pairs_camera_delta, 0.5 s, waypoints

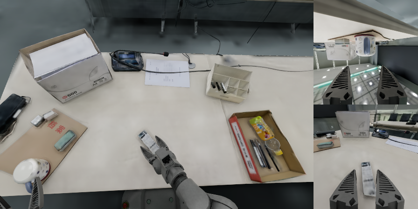R -35 194 684, -48 -32 82, 81 -51 28, 79. L -521 319 517, -48 -83 28, -87 43 -24, 119. Camera 760, 5 -42 -91

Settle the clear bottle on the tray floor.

R: position x=+18 y=-2 z=-45 rotation rx=+0.1 ry=+0.7 rz=+0.2 grip=+1 | L: position x=+0 y=+0 z=+0 rotation rx=+0.0 ry=+0.0 rz=-0.1 grip=+1
